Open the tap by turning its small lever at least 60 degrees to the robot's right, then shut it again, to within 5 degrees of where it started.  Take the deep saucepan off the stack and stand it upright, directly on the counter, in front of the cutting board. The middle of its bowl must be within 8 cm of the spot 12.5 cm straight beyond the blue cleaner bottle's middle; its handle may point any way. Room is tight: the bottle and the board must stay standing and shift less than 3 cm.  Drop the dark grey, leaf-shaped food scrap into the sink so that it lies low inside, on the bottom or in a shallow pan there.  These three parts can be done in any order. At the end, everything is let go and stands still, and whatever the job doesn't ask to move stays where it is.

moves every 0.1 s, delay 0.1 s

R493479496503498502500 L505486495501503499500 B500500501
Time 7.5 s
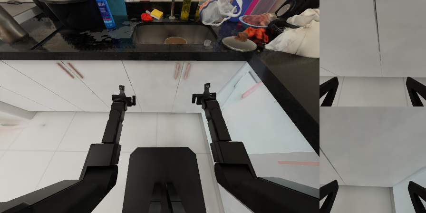C560 R576628351509554584599487498099e582604233 L442630349491555583599513502099e436604232

R487457492505497503500 L511471489502506498500
R483437491509496503500 L511458486504507498491
R481431492511496504500 L509458484504507498491
R481433491511496504500 L511459485504507498490
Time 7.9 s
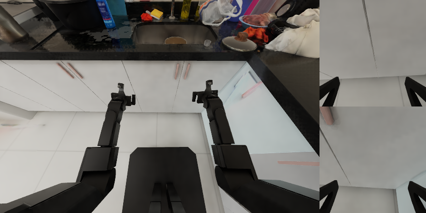C560 R572616348504551586600491501099e581604231 L446621346499555584599511495093e434604229

R481435489510496504500 L511458485504506498495
R481435489510497504500 L510458485504507498492
R481434491510498503500 L510458484504507498495
R478434493510498503500 L508459484503506498492
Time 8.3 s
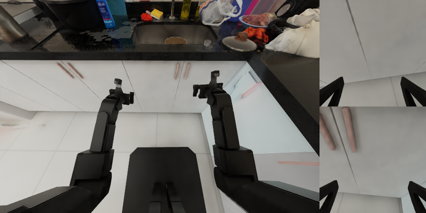C560 R565596344497544590600496505099e580604231 L451607341509552585599508485082e431603226

R478431495512499503500 L510459484504507498495
R476430496512499502500 L511459484504507498492
R475433495511500502500 L509460483503506498495
R475433497511501501500 L511459484504507498492
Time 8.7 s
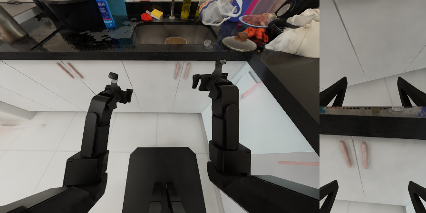C560 R557575343496536593600499505099e574605237 L455593335519550584597504476072e428602226

R474434497511501501500 L511457485505507499495
R474434498511502501500 L510457485505507499492
R475436498510503501500e481488545 L511454487505507498495
R473436498510503501500e484484548 L510454487505507498492
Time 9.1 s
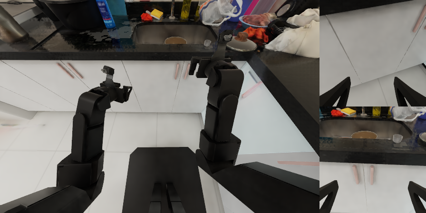C560 R548554343501527596600499500099e564603251 L460581329528548583594502466062e425601227

R473437498511502499500 L511454486506507498495
R472438497510502501500 L510456486505507499492
R474440497509503502500 L512456485505507498495
R474440498510502501500e483469548 L511455486506507498492
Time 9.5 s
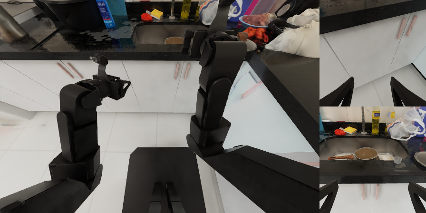C560 R539532344507518598600498493099e555595269 L465566324538545581590500457052e422599233

R475444500508502500500e489466547 L513457484505507498495e480486525
R484467502505501497500 L506472490504504500500e481488517
R492492505 L506487493503504502500
R496509504497500499500 L504497496
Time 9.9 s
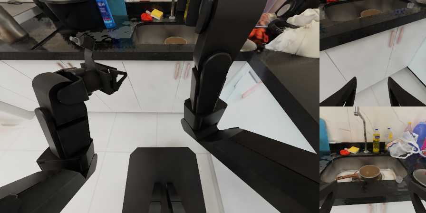C560 R532513342509506599600501491099e549585284 L467554321543541580588501452045e417595241

R498507504 L504498496
R498506504 L504499496
R498504503 L504499496
R499503502 L503498497
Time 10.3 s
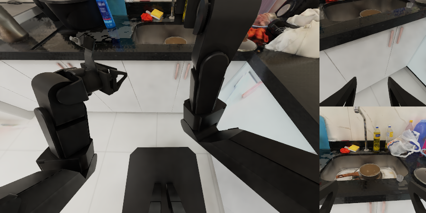C560 R532514343509507599600500491099e549586283 L467553320544541580587501452045e416595241

L503499498
L502500499
hold
hold
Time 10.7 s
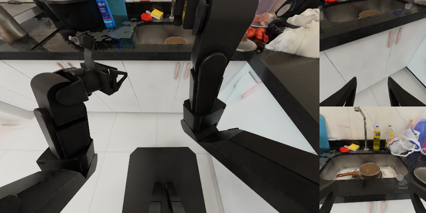C560 R532515344509508599600500491099e549586283 L468553320544540580587501451045e417595241

hold
R500493500e499492500 L501493499e500493499
R500485500e499485500 L501486499e500486499
R500478500e500479499 L500478501e500479498
R501472500e501472500 L498474502e500473498
R501466500e501466500 L497468502e500467499
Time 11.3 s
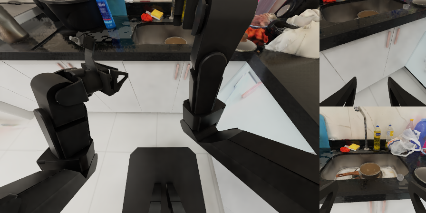C560 R531519342510509599600500490099e548590281 L468557318546540579586500450045e416599240

R501462500e501462500 L497463502e500463499
R502458500e501459499 L499459502e500459497
R501457500e501457497 L499457502e500456494
R502457500e503457493 L499459501e501454489
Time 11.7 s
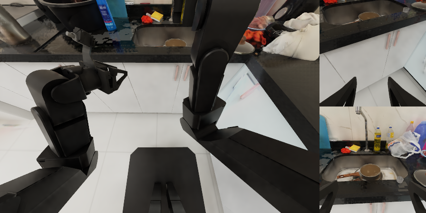C560 R526515341509509599600499491099e543586283 L464553317545541579587498451045e412597242

R503457500e504456490 L497458501502500502500e501451484
R503458501e505455487 L497459501502500502500e501448479
R503458501e506454483 L497458502503499502500e503446474
R502459501e507453480 L497459501e504445470
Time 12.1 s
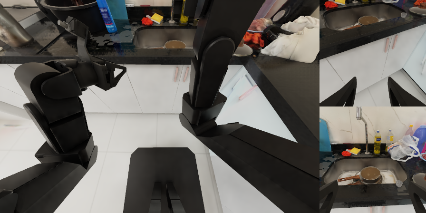C560 R528513344507509599600499493099e545585288 L467551318545541580588498452045e415597247

R503465500e509459477 L497465502e506450465
R503465500e510459474 L496465502e507448461
R503470500e510463473 L496472501e507452458
R503473500e510466473 L497474502e507455458
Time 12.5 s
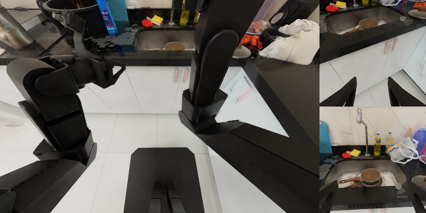C560 R528509344509509599600499491099e544581290 L467547320546540579587499450045e412594252

R503470500e510462473 L496471501e507451458
R502472500e510464473 L495475501e507454459
R503467500e510461473 L496470502e507450459
R502471500e510463474 L496473502e507453459
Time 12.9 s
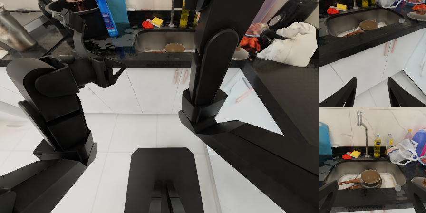C560 R526510342509508599600499491099e542582288 L465547318546540580587499451045e411595250

R503467500e510460473 L496469501e507449458
R502470500e510463473 L495472502e507452458
R503473500e510466473 L496474502e508455458
R502470500e510463472 L496471502e508451458
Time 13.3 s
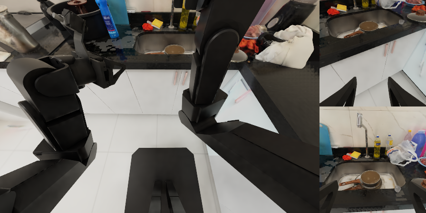C560 R526511343509509599600499491099e542584289 L465549318546540580587499450045e411596250

R502472500e510465473 L495474502e508454459
R502468500e510461473 L495469502e508450458
R502471500e510463473 L495473502e508453459
R502467500e510460473 L496469502e508449458
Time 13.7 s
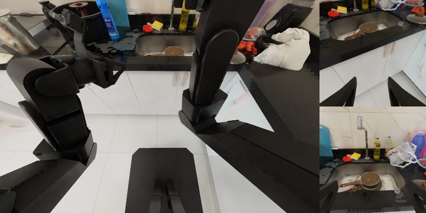C560 R527509342507508599600499493099e544581288 L466547316545540580587499451045e413594248

R502471500e510463473 L495472502e508452458
R502473500e510466473 L496474502e508456458
R502470500e510462472 L495471502e508451458
R503472500e510465473 L495474502e508454459
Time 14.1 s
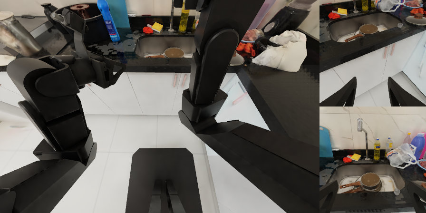C560 R526508343508508599600499492099e543581289 L465546318545540580587500451045e412593249

R502468500e510461473 L496469502e508450459
R502471500e510463473 L495473502e508453459
R503467500e510460473 L496469502e508450458
R502471500e510463473 L495472502e508452458
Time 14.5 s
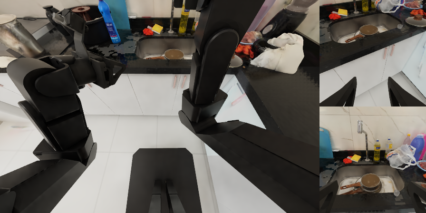C560 R527509345509509599600499491099e543582291 L465547321546540579587499450045e411594253

R502473500e510466473 L496474502e508455458
R502470500e510462473 L495471502e508451458
R503472500e510465473 L495474502e508454459
R502468500e510461473 L495470502e508450459
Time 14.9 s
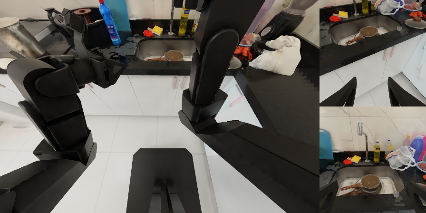C561 R529513342509508599600500491099e544586288 L467551318546539579586500450045e413598250

R502471500e510464473 L495473502e508453459
R502467500e510460473 L495469502e508449458
R502471500e510463473 L495472502e508452458
R502474500e510466472 L496475502e508456458
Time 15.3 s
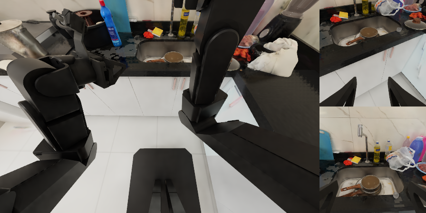C560 R528512343509509599600499491099e544585289 L467550319546540579587499450045e412597251

R502470500e510462473 L495471502e508451458
R502473500e510465473 L495474502e508454459
R502467500e510460473 L495469502e508450459
R502471500e510463474 L495472502e508453459
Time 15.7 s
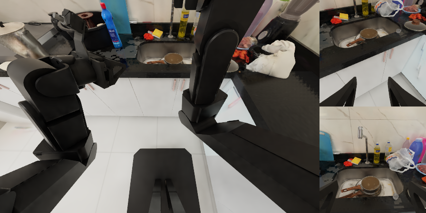C560 R529510345508509599600499492099e545582291 L468547320545540580587500451045e414595251

R502474500e510467473 L496475502e508456458
R502477500e510470473 L496479502e508459458
R502480500e510472474 L495482502e508462459
R503481499e510473476 L494483503e507464462
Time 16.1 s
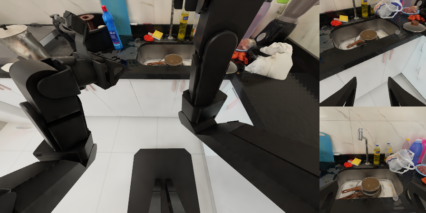C560 R526510344508509599600500492099e542582289 L465547318546539580587501450045e411594249

R502480499e510473479 L493482504e507465467
R502480499e509474480 L495484503e507467469
R502481499e509476482 L497486503e507469472
R502482498e507477484 L499484502e507471476
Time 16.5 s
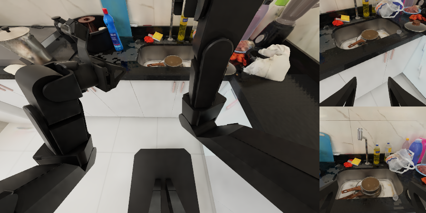C560 R533514342509509599600500491099e548586285 L470552317545540580587501450045e416597245

R501481498e506478486 L499483501e507473480
R501481498e505479488 L500483500e506475482
R500482499e503479491 L500484500e504476486
R501482499e503480493 L500483500e503478490
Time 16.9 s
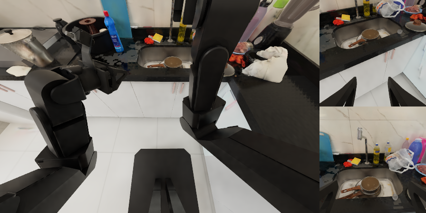C560 R528515343510509599600500490099e545586283 L465553318545540580587501451045e413596242

R501483499e502481495 L500483500e502479493
R500482499e501482497 L500483501e502481496
R500484498e500484498 L500486500e501484497
R500487498e500487498 L500489500e501487497
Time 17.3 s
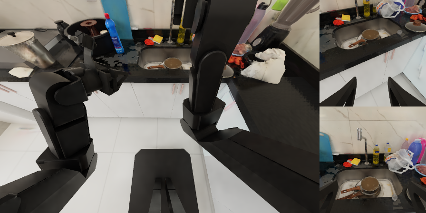C560 R529519342509509599600500491099e547589281 L466556317545540580587501451045e415599240

R500490499e500490498 L500492500e501490497
R500493499 L501495499
R501495499 L501496500
R501497499 L502498499
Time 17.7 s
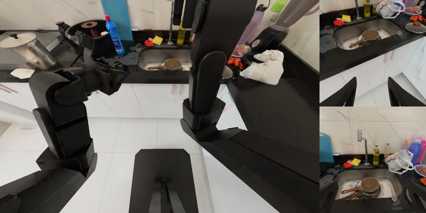C560 R530517340511510599599499489099e546587279 L466554316545541579587500450045e414597239

R501497499 L502497499e501497496
R501497499 L502497499
R501497499 L502497499e501497496
R501497499 L501498499e501497496
R500498499 L501498499
R500498498
R500498499
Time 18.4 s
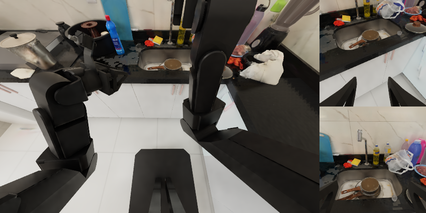C560 R530517340511509599599500489099e546587280 L466554316545540579587501450045e414597240

R500498499
R500498499
R500498499
R500498499
R500498499
hold
B505501500
B510501500
B515502499
B519503499
B520504499
B520504500
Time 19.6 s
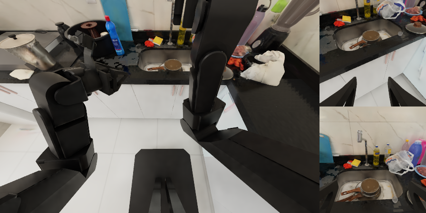C560 R527516345510509599600500490099e544586285 L464553321545540580587501451045e412596243

B520504500
B520504499
B520504499
B520504499
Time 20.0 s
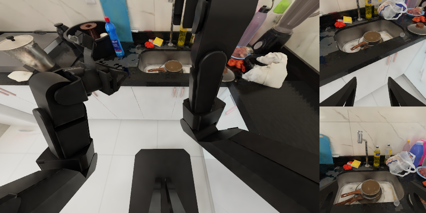C561 R528520342510509599600500490099e545590281 L465557317545540580587501451045e413600240

B520504499
B520505499
B520505499
B520505499
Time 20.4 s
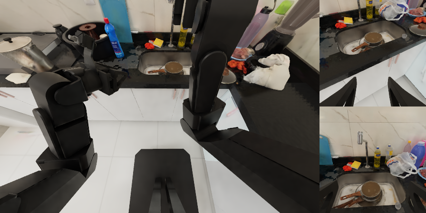C560 R526522343509509599600500491099e544592283 L463560318544540580588501452045e412602240

B520504499
B520504499
B520504499
B520504499
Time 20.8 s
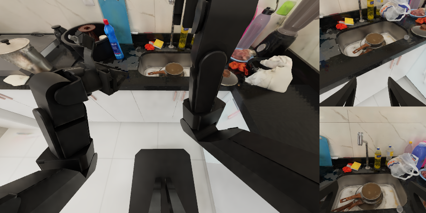C560 R530519345510509599599500490099e547590284 L467557321545540580587501450045e415600243

B520504499
B520504499
B520504499
B520504499
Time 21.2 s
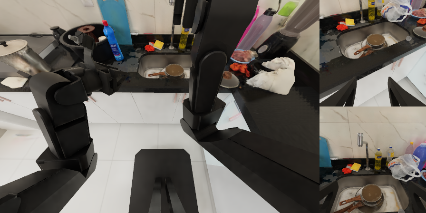C561 R531518347509509599600500491099e548589286 L467556322544540580587501451045e416598244

B520504499
B520504499
B520505499
B520505499
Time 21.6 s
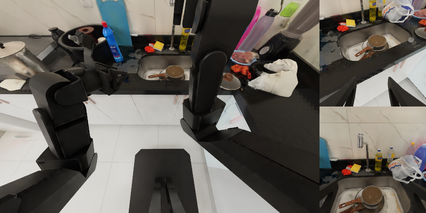C560 R527518341508509599600500492099e545588281 L465555316544540580588501452045e414598238

B520505499
B520504499
B520504499
B520504499
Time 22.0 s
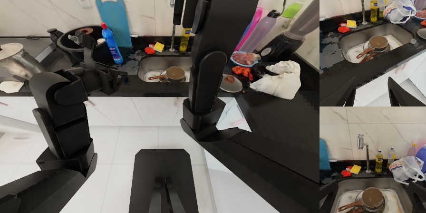C561 R528520346510509599600500490099e545590285 L465557321545540580587501451045e413600244

B520504499
B520504499
B520504499
B520504499
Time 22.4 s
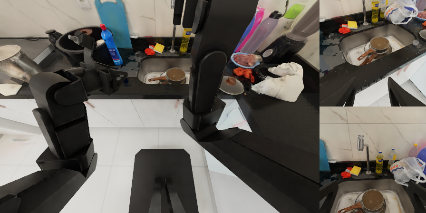C560 R528519342509509599600500491099e545590282 L465557318544540580587501451045e413599240

B520504499
B520504499
B520504499
B520505499
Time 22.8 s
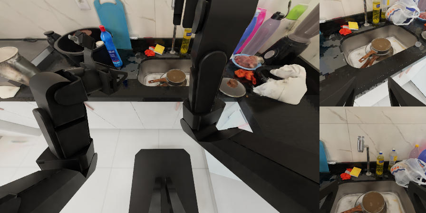C560 R528519342509509599600500491099e546589281 L465556316544540580588501452045e415599238

B520505499
B520505499
B520504499
B520504499
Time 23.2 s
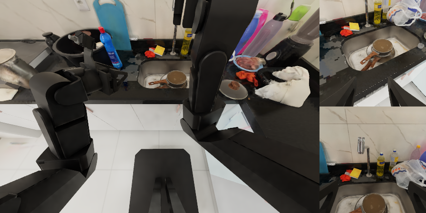C560 R528518343509509599600500491099e545589282 L465556318544540580587501451045e413598240

B520504499
B520504499
B520504499
B520504499
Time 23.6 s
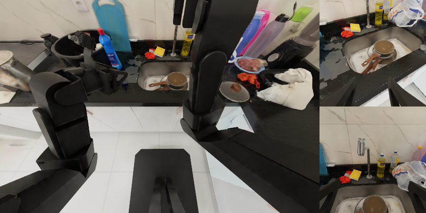C560 R530519344509509599600500491099e548590284 L467557319544540580587501451045e416599242

B520504499
B520504499
B520504499
B520504499
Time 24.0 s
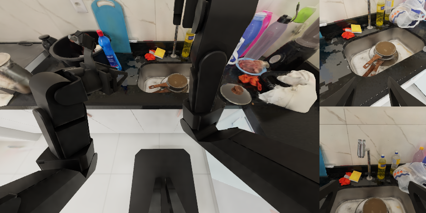C560 R527517343509509599600500491099e545588282 L464555318544540580587501451045e413598240

B520505499
B520505499
B520505499
B520504499
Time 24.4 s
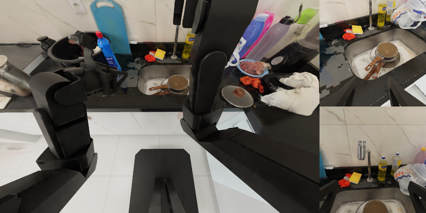C560 R529518344509509599600500491099e547588284 L466555319544540580588501452045e415598241

B520504499
B520504499
B520504499
B520504498
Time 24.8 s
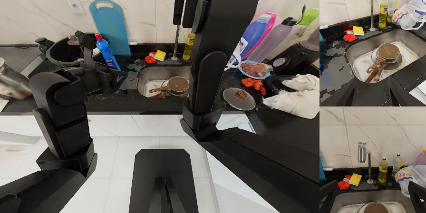C560 R529517344509509599600500491099e546588284 L466555319544540580587501451045e415598242

B520504499
B520504499
B520504499
B520504499
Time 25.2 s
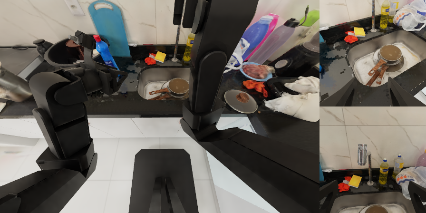C559 R528516345509509599600500491099e545587284 L465554319544540580588501452045e414597242

B520504499
B520505499
B520505499
B520505499
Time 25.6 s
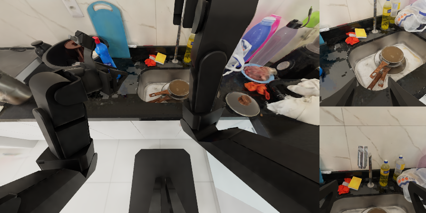C560 R528516345510509599600500490099e545586284 L464553320545540580587501451045e413596243

B520504499
B520504499
B520504499
B520504498
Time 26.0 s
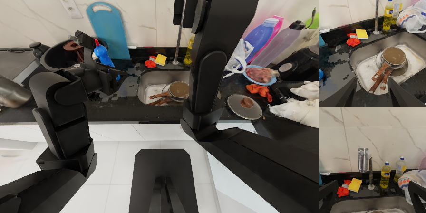C560 R527516344509509599600500491099e545586284 L464553320544540580587501451045e413596242

B520504499
B520504499
B520504499
B520504499
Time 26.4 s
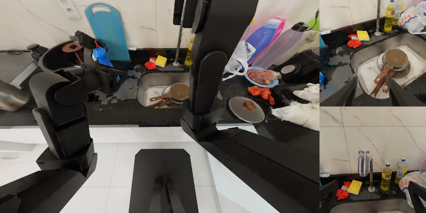C560 R528519343509509599600500491099e545589283 L464556319544540580587501451045e413599241

B520504499
B520504499
B520505499
B520505499
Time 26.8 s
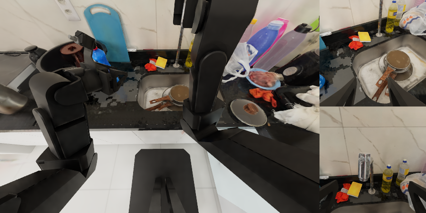C560 R531518343509509599600500491099e548589283 L467556318545540580587501451045e416599241

B520505499
B520504499
B520504499
B520504499
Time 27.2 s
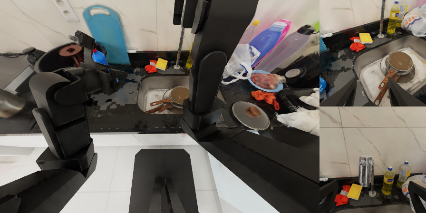C560 R530516341509509599600500491099e548587281 L467554316544540580588501452045e416596238

B520504499
B521504499
B516504499
B511503499
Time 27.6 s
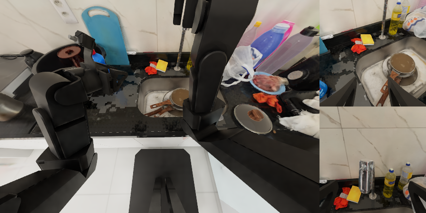C560 R527518348508509599600500492099e545589288 L464556323544540580588501452045e413598245

B506502499
hold
hold
hold
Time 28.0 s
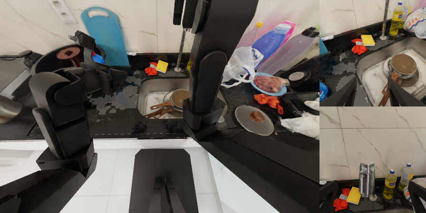C561 R527514342508509599600500492099e545584282 L464551317544540580588501452045e413594239

R496501514497501503466
R492502526494502505466
R491503525494501503480e499486515
R496509526494501500489e512489513
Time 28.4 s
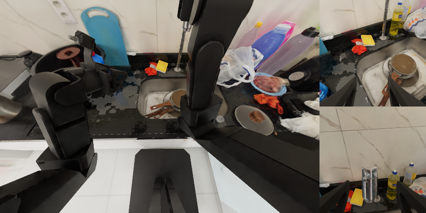C561 R525512346508511599599506491064e542582284 L464551317544540580588501452045e413594239

R500509526496501498491
R499510527496501498494
R499509520496501499500e514493508
R502509517497501499500e517493509
